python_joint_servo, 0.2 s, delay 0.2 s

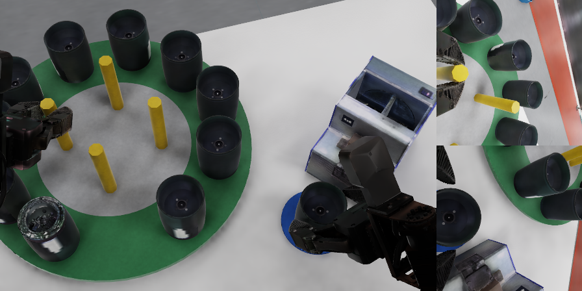R joints -6 -52 21 -126 -73 53 -32, 429 -192 67, 60 23 -77, 36 -93 0, 87. L joints -41 40 -37 -93 57 51 11, 634 181 122, 70 -30 -65, -39 -92 0, 21. Camera 122 13 838, 49 -9 -87, -17 -98 0
right.servo_j([-0.098, -0.900, 0.371, -2.196, -1.266, 0.923, -0.567])
right.gripper.move(0.087)
left.servo_j([-0.718, 0.690, -0.649, -1.631, 0.999, 0.886, 0.194])
left.gripper.move(0.021)

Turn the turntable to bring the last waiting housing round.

left.servo_j([-0.650, 0.650, -0.574, -1.696, 1.087, 0.920, 0.418])
left.gripper.move(0.009)
